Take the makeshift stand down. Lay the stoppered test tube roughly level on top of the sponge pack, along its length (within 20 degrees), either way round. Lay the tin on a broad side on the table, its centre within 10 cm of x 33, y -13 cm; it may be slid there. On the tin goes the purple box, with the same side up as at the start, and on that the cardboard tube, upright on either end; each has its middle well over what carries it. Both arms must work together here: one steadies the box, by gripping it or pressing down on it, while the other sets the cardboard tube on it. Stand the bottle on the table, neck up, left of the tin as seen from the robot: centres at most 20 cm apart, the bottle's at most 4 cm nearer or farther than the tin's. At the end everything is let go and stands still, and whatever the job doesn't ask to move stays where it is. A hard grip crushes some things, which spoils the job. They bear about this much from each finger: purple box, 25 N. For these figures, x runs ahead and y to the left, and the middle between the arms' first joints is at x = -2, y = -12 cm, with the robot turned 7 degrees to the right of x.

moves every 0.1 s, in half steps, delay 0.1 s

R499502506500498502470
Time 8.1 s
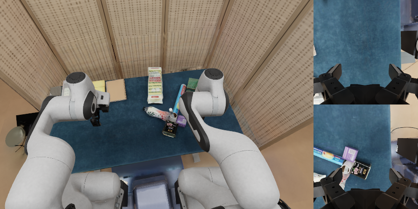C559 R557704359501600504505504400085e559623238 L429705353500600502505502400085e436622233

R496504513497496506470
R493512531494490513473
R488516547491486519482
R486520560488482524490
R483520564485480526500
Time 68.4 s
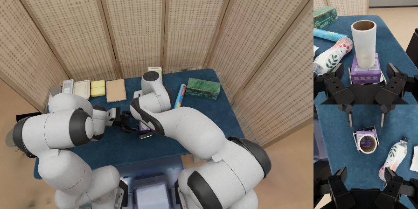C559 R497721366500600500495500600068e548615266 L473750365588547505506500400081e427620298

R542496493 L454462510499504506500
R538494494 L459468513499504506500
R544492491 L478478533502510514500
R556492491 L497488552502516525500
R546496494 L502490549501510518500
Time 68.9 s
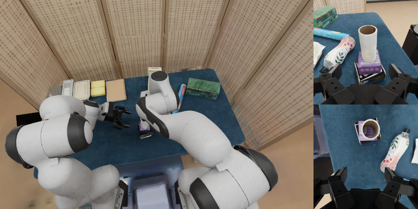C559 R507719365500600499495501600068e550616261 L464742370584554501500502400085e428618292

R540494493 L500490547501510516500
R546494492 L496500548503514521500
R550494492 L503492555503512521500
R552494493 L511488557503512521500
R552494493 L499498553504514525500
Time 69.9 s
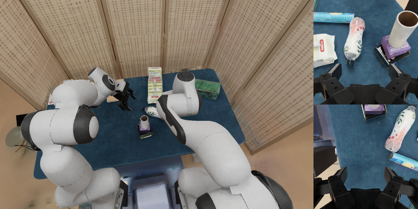C559 R532715361499600499495500600068e553619248 L469740395557581488475503403085e430622303

R536496494 L540520513502506511500
R550494492 L564526519504508515500
R548492494 L574524521502508514500
R538496494 L560526518502506514500
R537496496 L553526519502506513500
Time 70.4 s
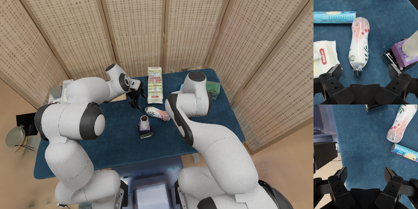C559 R542713359499600500495500600068e554620244 L483745399546587486468501405085e434626310

R527498497 L538516513501504506500
R519498497 L530520505499502504500
R514500498 L516524503
R519500497 L526530502501500504500
R516498499 L526524504
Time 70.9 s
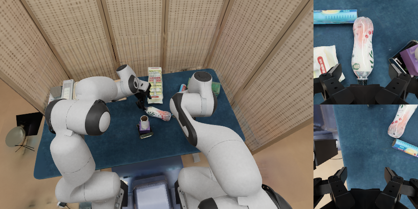C559 R548712359499600499495500600068e554621243 L492752401541590484465500406085e437630315

R513498498 L518516503502500502500
R508500499 L510510504
R510500500 L508510501
R510500500 L508510501
R513500498 L506510501
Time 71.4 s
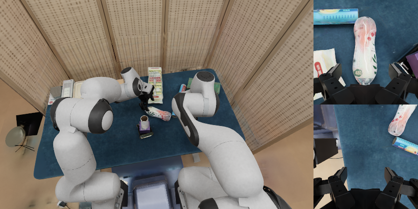C559 R550712359499600500495500600068e554621242 L495756401540590485465500406085e439632318

R511500498 L506512499
R511500498 L508510499
R508500499 L506506499
R506500499
hold
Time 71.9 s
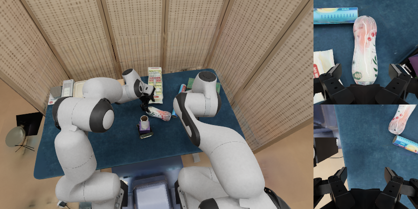C559 R551712358499600500495500600068e554621242 L497759400540590485465500406085e439633319

hold
hold
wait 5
L506512499
L513522498
L521542496
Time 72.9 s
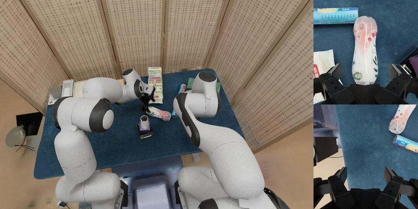C559 R552712358500600500495500600068e554621241 L497760400540590485465500406085e439633320

L525548494
L519534497
L514524498
L510520500
L513528498
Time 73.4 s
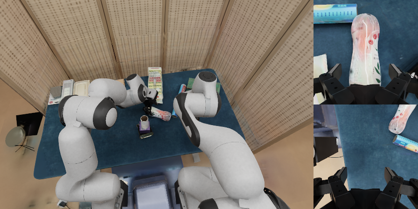C559 R552712358500600500495500600068e554621241 L501768399540590485465500406085e441637324

L512526500
L508516501
L506512501
L508514499
L508516499
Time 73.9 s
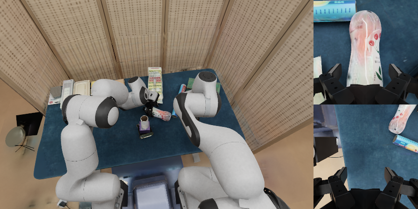C559 R552712358500600500495500600068e554621241 L503773398540590485465500406085e442640326

L508514501
L504510503
L504506503
hold
hold
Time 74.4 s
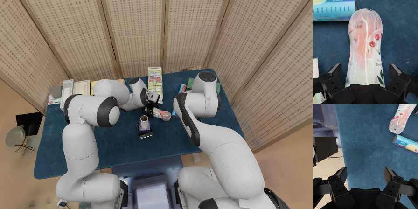C559 R552712358500600500495500600068e554621241 L505775398540590485465500406085e442641328

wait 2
L500502500500500500460
L500500500500500502460
L500500500500500500460
L500498500500500500460
L498498500500500500460
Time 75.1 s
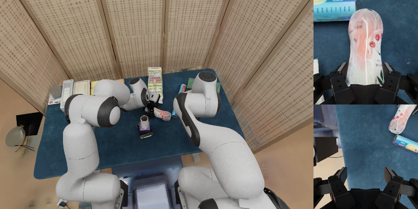C559 R552712358500600500495500600068e554621241 L505776398540591485465500406059e443641328

L500502498500500500460
L500502498500500500460
L500502498500500500460
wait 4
L500490500
L500478500
L500446500
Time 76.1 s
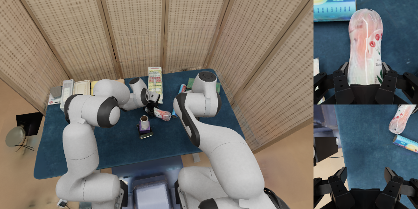C559 R552712358500600500495500600068e554621241 L505775398540591485465500406055e442640327

L500414500
L490406500495494505490
L480418501492490511490
L463450504489486518490
L456466507486480522490
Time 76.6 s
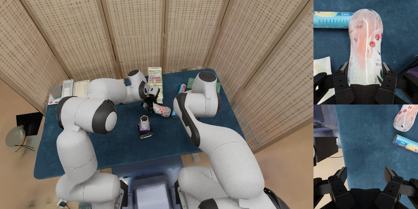C559 R552712358500600500495500600068e554621241 L502758398536592484470495405055e442633319

L450478506486478524490
L448478507485478526490
L448476505483478526490
L448474507483476526490
L450478508483476526490
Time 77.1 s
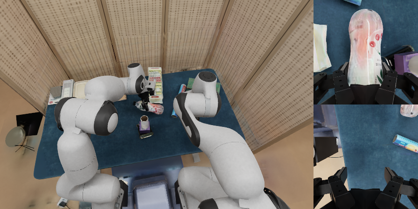C559 R552712358500600500495500600068e554621241 L488754399519595476494477403055e443631317

L448480507485478526490
L450478508483478526490
L448476507483476526490
L448476507483478528490
L450476510485478526490
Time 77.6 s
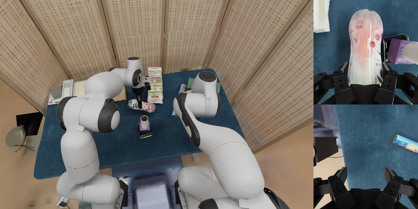C559 R552712358500600500495500600068e554621241 L475751399504593465521464409055e444634320

L450476508483478526490
L448476507483476526490
L446476507483476528490
L452476508485478526490
L453474502483478526490
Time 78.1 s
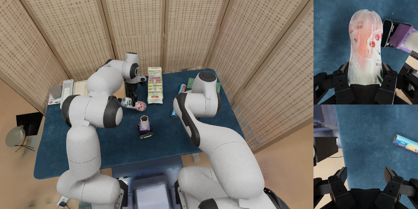C559 R552712358500600500495500600068e554621241 L461748400492587451549460422055e444640326

L453476500483476526490
L460482485483476526490
L470486475483478526490
L483492455483478526490
L489494447483478528490
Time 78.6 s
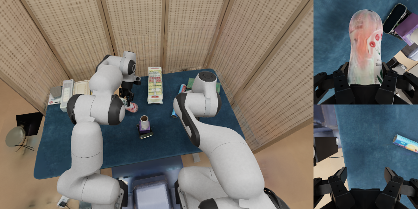C559 R552712358500600500495500600068e554621241 L451746396486576436572464441055e445646331

L490498441483478526490
L488496439483476526490
L490496441485476526490
L490496441483476526490
L492496442484476524490
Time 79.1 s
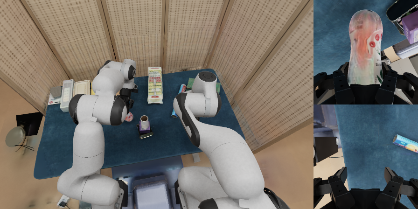C559 R552712358500600500495500600068e554621241 L448748381484561423590476463055e446646331

L490496441484476524490
L490498441485476526490
L493496444486478524490
L498492465491488515490
L496498475492490511490
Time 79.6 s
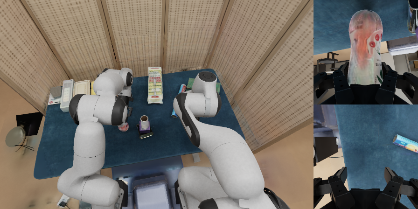C559 R552712358500600500495500600068e554621241 L446750366489548413598493484055e447646331

L496502477494490511490
L496506475492490509490
L498508487497494506490
L500504498
L500506498497498504490
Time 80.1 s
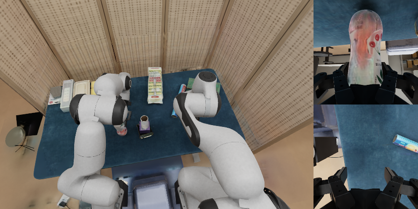C559 R552712358500600500495500600068e554621241 L445753362492543410600499491055e447647332

L501506496
L500506498
L502502502
L500500502
L500502502
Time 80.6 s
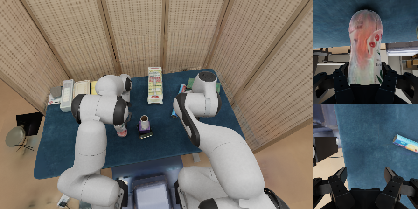C559 R552712358500600500495500600068e554621241 L445756361492542410600500491055e447649333

L500502502
hold
hold
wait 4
L499500504500500500530
L499500504500500500530
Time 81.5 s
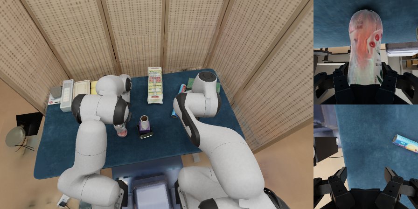C559 R552712358500600500495500600068e554621241 L445757361492542410600500492055e447649334

L500498502500500500530
L500496498500500500522
L502496498500500500514
L502498500500500500505
L502492514
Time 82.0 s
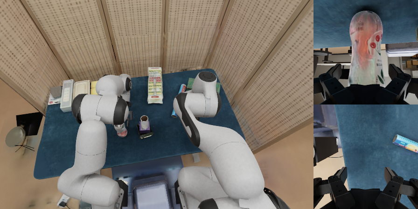C559 R552712358500600500495500600068e554621241 L445757361492542410600500492085e447650334

L503486529
L505476552
L506472562
L504478549
L504468549
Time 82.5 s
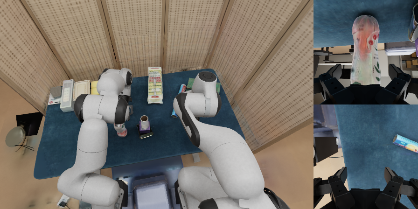C559 R552712358500600500495500600068e554621241 L446752371492543410600500491085e447654337

L505458556
L506454558
L505464541
L503488517
L501498506
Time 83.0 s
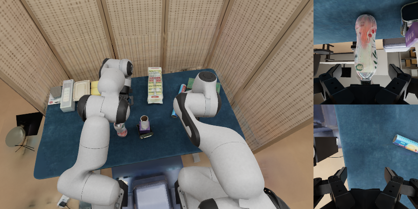C559 R552712358500600500495500600068e554621241 L447743382492542410600500491085e447661341

hold
hold
hold
hold
hold
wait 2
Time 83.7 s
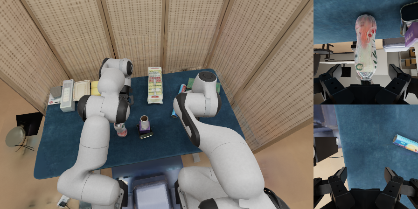C559 R552712358500600500495500600068e554621241 L447743383492542410600500492085e446662341

hold
hold
hold
hold
hold
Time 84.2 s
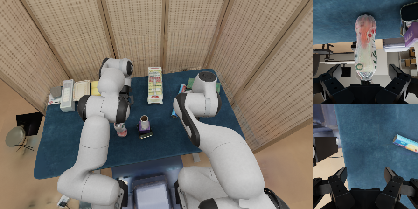C559 R552712358500600500495500600068e554621241 L447743383492542410600500492085e446662341

hold
hold
hold
hold
hold
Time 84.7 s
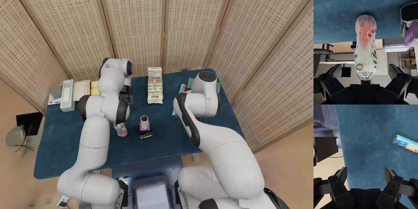C559 R552712358500600500495500600068e554621241 L447743383492542410600500492085e446662341

done
